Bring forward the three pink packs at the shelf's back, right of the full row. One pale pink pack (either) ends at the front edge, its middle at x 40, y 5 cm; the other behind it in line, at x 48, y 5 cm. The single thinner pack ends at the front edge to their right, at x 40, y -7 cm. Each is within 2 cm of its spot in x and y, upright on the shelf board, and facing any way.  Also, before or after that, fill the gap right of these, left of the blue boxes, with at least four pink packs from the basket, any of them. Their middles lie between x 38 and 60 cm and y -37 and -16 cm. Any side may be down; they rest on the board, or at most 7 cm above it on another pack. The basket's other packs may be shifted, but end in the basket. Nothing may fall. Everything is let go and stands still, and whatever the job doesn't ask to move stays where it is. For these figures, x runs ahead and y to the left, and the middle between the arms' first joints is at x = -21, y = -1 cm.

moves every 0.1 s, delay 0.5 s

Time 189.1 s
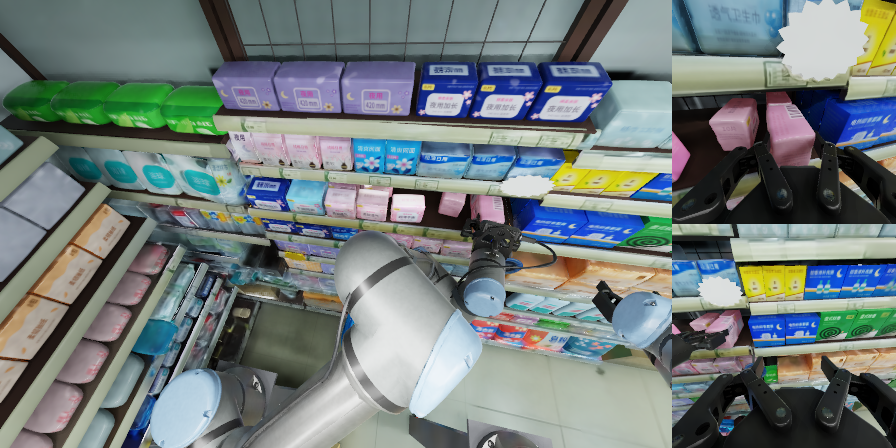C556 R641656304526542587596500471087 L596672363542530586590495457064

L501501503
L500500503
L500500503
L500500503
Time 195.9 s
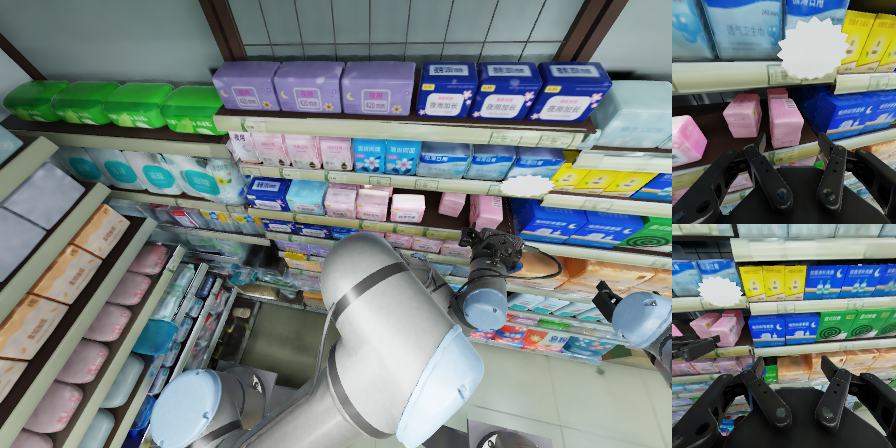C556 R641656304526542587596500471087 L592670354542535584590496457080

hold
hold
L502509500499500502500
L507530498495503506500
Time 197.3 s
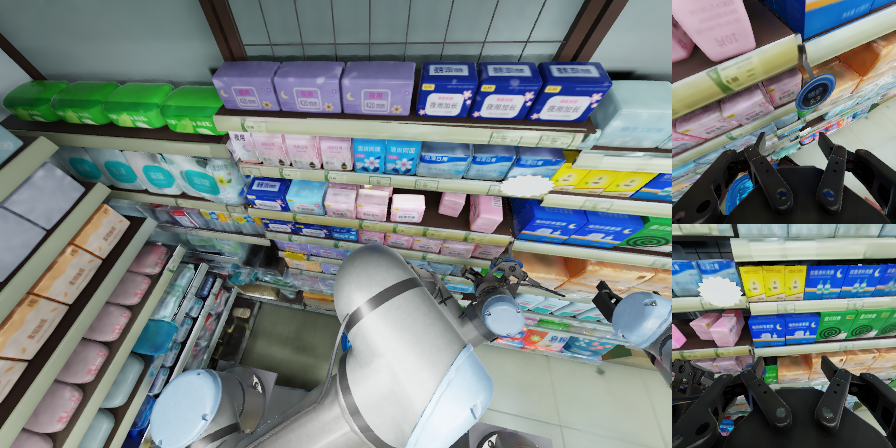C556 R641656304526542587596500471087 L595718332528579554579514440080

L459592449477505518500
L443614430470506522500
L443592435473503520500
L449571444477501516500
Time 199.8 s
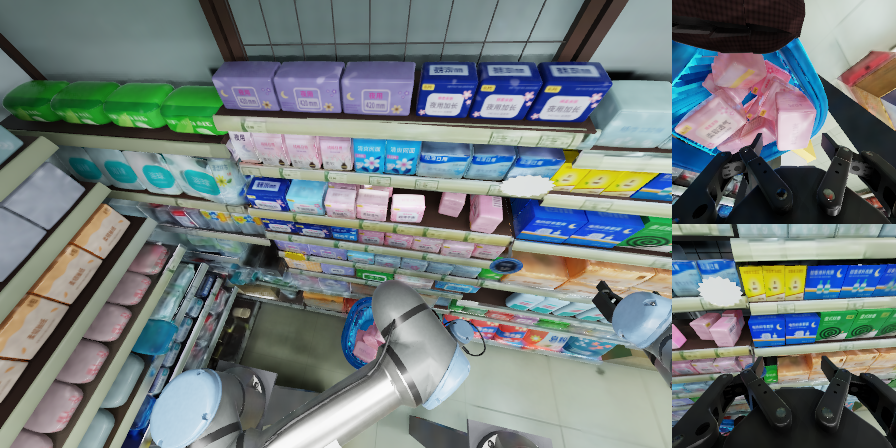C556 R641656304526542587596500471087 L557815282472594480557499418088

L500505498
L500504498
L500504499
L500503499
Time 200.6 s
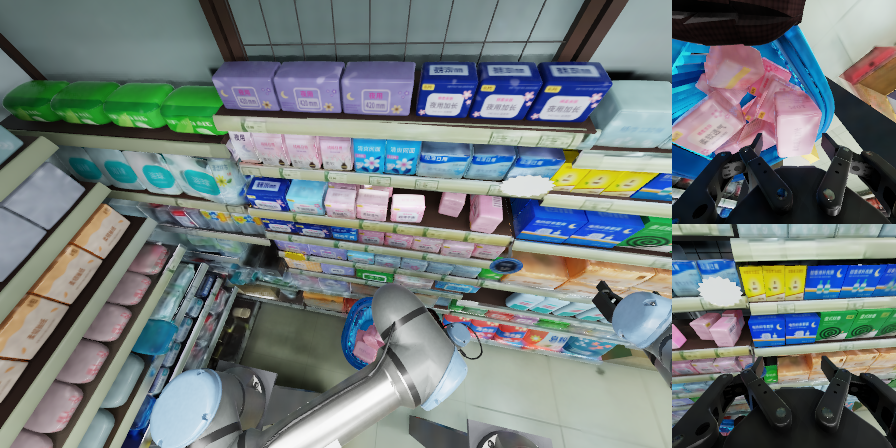C556 R641656304526542587596500471087 L555819281472594480555499416088

L500502499
L501502499
L501502499
L500503499
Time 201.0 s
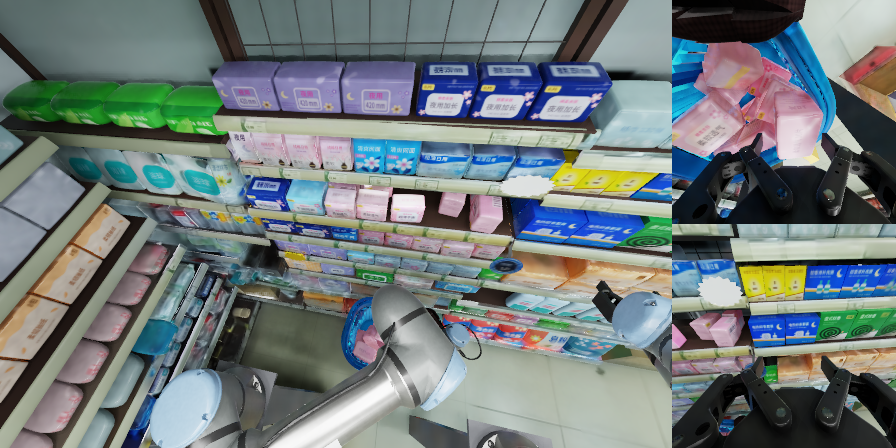C556 R641656304526542587596500471087 L555820281472594481555499416088

L500503499
L500503499
L501502499
L501502499
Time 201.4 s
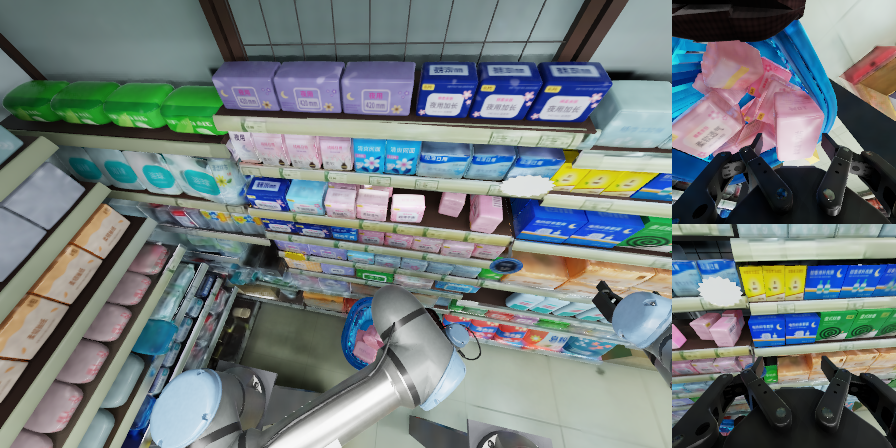C556 R641656304526542587596500471087 L555821281472594481555499416088

hold
hold
hold
hold
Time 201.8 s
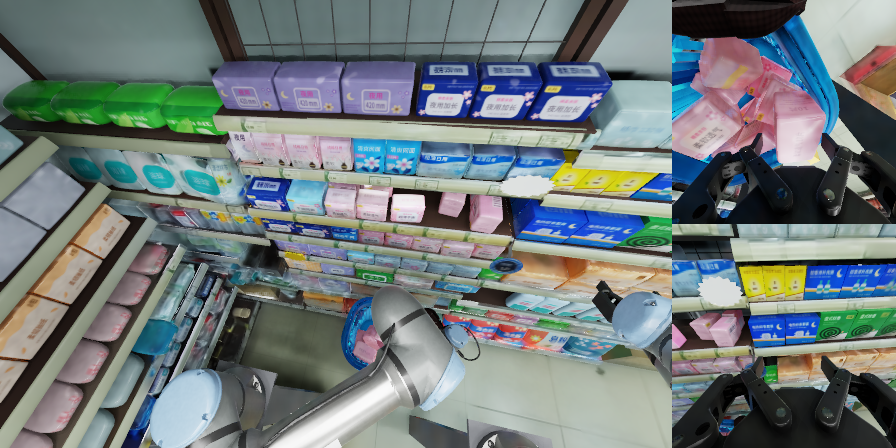C556 R641656304526542587596500471087 L554822281472594480555499416088

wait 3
L498500503
L497500505
L495500507
L496500507
L496499506
L498499504
L499500502
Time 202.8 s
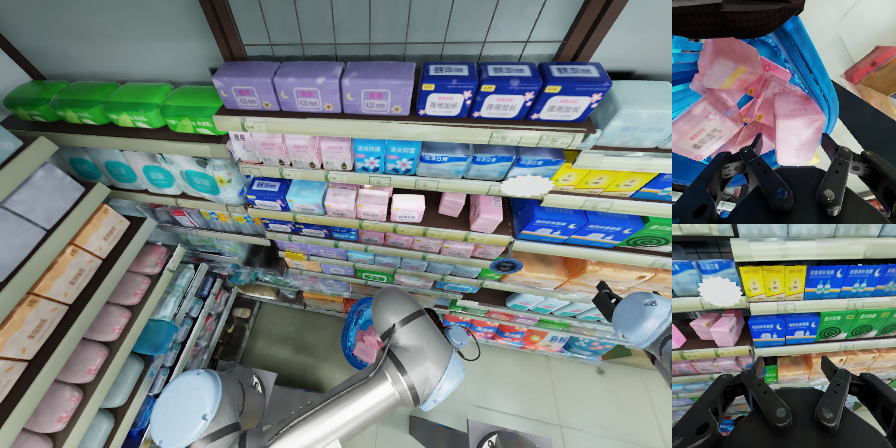C556 R641656304526542587596500471087 L554823281472594481555499416088

L501501501
L500502501
L498504499
L498505499
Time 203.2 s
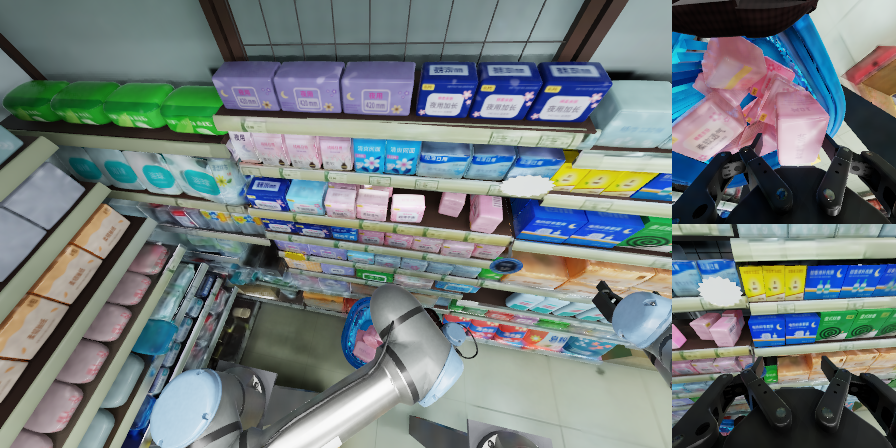C556 R641656304526542587596500471087 L553823283472594480555499416088

L498505499
L498504499
L498503499
L499503499
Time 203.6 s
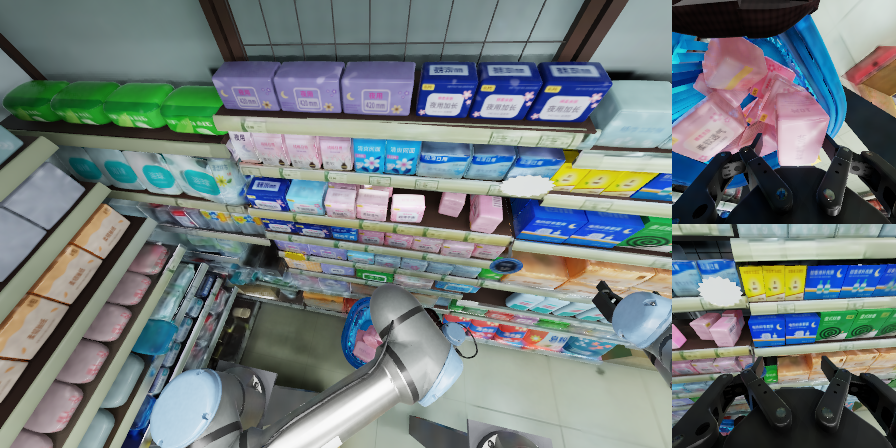C556 R641656304526542587596500471087 L553823283472594481555499416088

L499503499
L499503498
L498503498
L498504498
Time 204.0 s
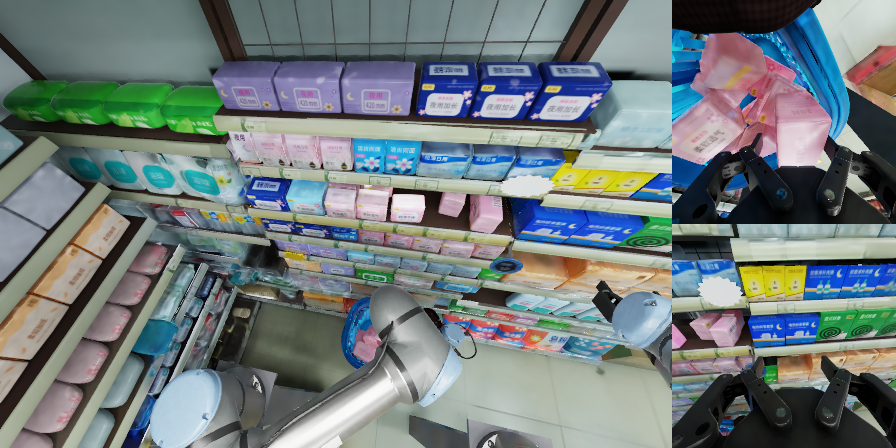C556 R641656304526542587596500471087 L552825283472594481555499416088

L499504499
L499503499
L499503498
L498503498
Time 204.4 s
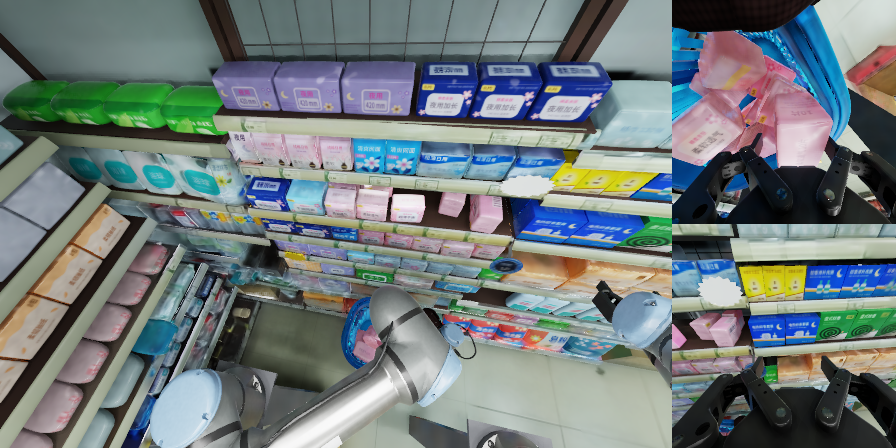C556 R641656304526542587596500471087 L552826282472594481555499416088

L498503498
hold
hold
hold
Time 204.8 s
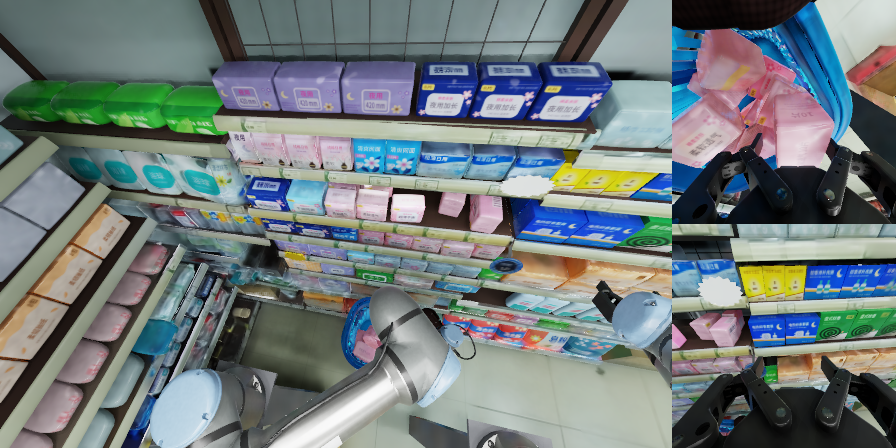C556 R641656304526542587596500471087 L552827282472594481555499416088

hold
L499500499500500500460
L500500500500500500460
L500500500500500500460
L501500500500500500460
L500500500500500500460
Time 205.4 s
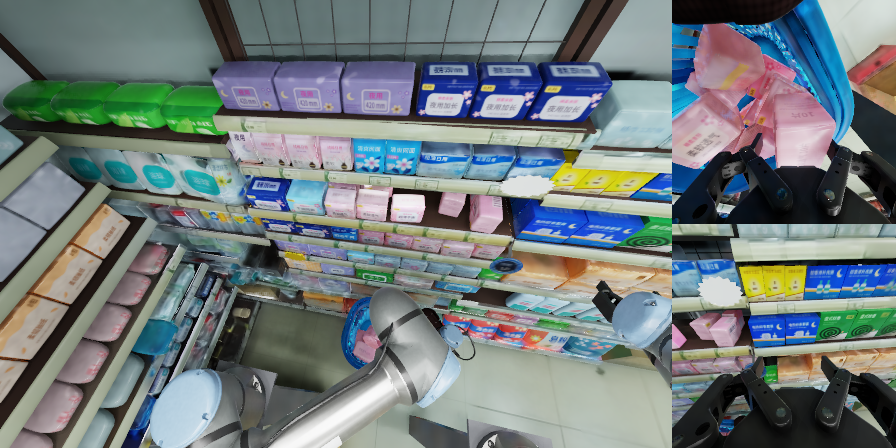C556 R641656304526542587596500471087 L552827282472594481555499416088

L500500500500500500460
L500500500500500500460
hold
hold
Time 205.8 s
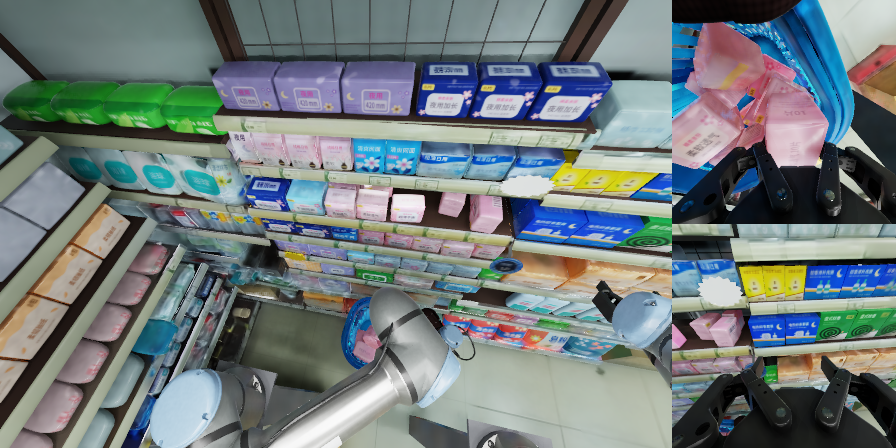C556 R641656304526542587596500471087 L552827282472594481555499416065

hold
hold
L500494500
L500488500
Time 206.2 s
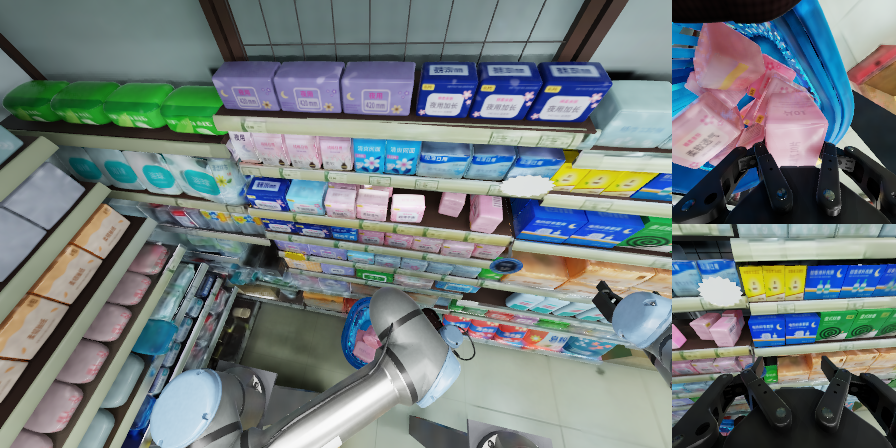C556 R641656304526542587596500471087 L552827282472594481555499416064

L500483500
L503481502
L502482501
L503485502
L502486501
L503484502
L502481501
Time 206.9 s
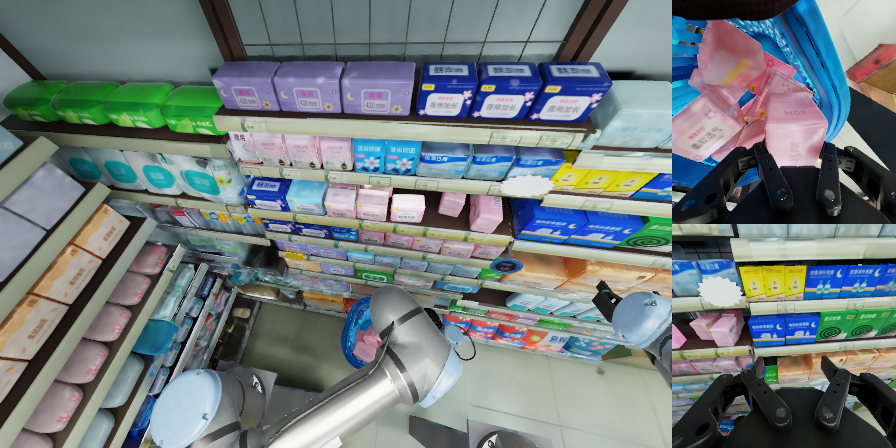C556 R641656304526542587596500471087 L551824281472594480555499416064

L503481502
L502482501
L503486502
L502485501
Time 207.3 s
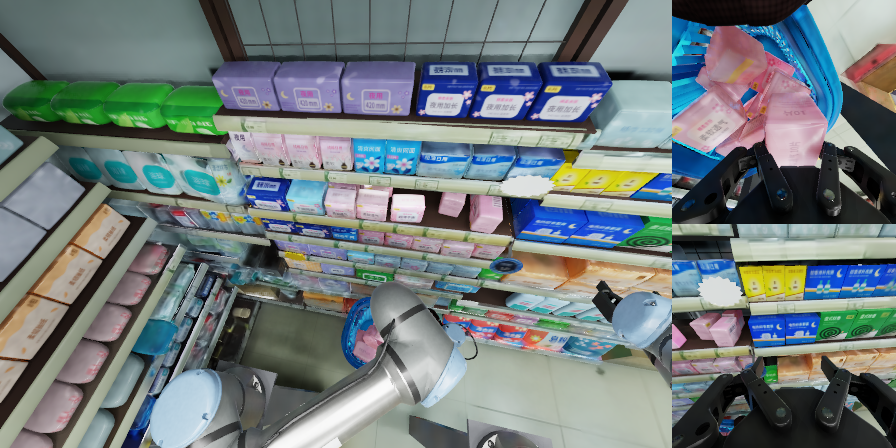C556 R641656304526542587596500471087 L551819281472594480555499416064

L502484501
L502481501
L502482501
L502482501
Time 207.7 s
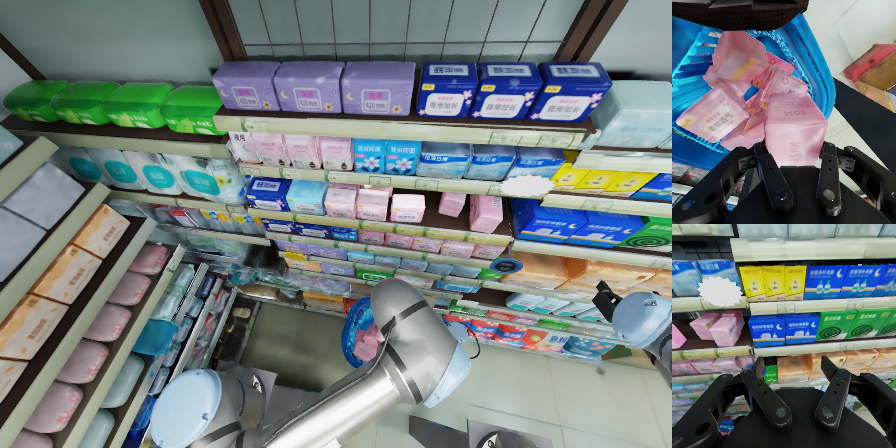C556 R641656304526542587596500471087 L551813281472594481555499416064

L502485501
L502491501
L502496501
L502498501
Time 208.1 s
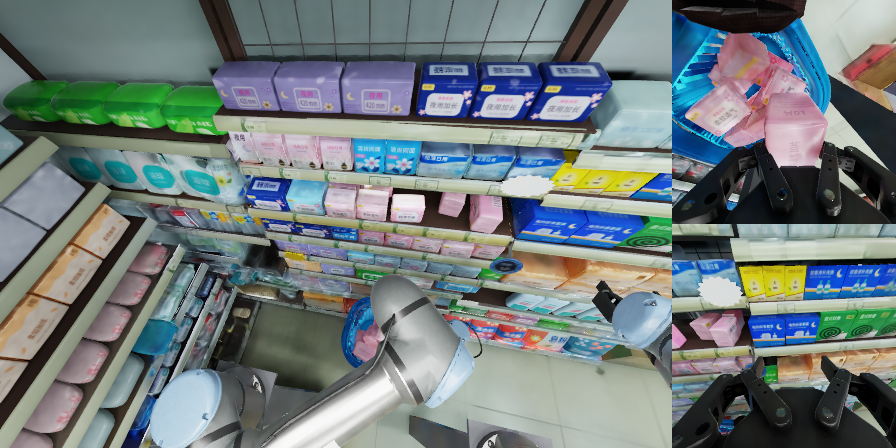C556 R641656304526542587596500471087 L551808281472594481555499416064

L502498501
L502498501
L502498501
L502499501
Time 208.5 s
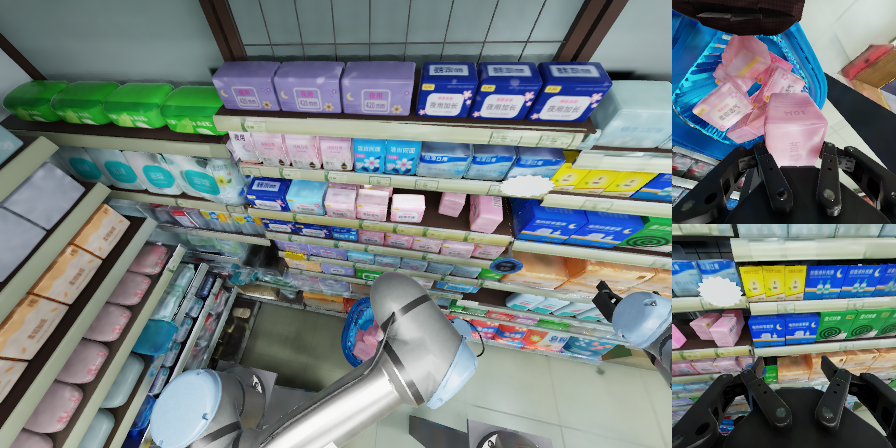C556 R641656304526542587596500471087 L551804281472594481555499416064

hold
hold
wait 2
L502497503501500500490
L507490511504499497490
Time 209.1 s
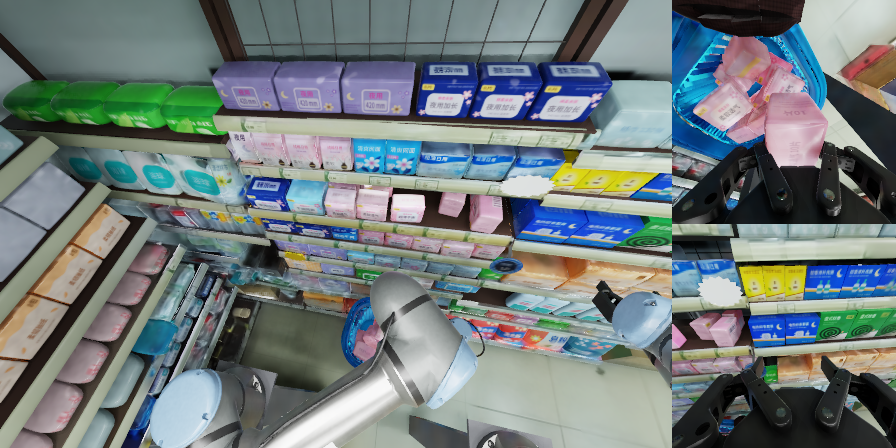C556 R641656304526542587596500471087 L552803282472594481555499416063

L515478523509498494490
L522465536514497490490
L528451548519496488490
L530437556522495485490
L531423561524493483490
L527410563526491481490
L523398563527489480490
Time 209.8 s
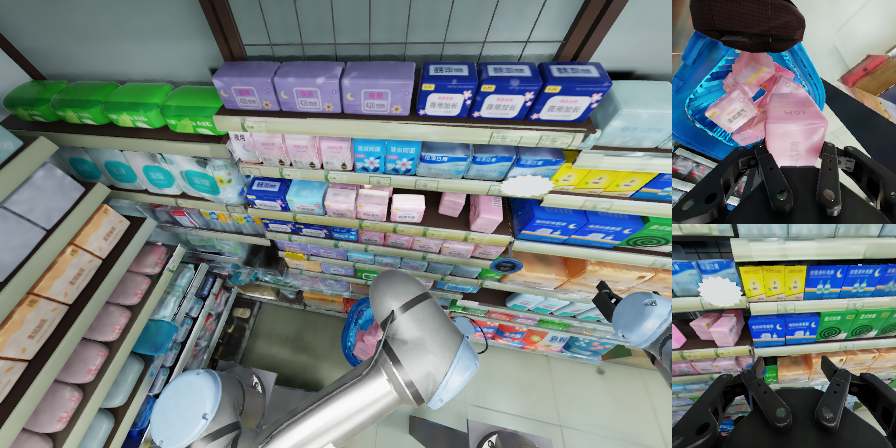C556 R641656304526542587596500471087 L555798287477596487556502417063

L515387560528487478490
L507380556527486477490
L497378549526486476490
L488380541524486477490
